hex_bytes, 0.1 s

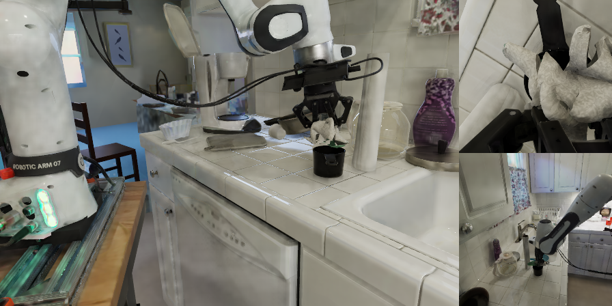R 227 190 735, 20 98 3, -89 18 41, 34. Camera 282, -1 28 96, 100 4 0

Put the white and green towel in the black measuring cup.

800800800800800800E97
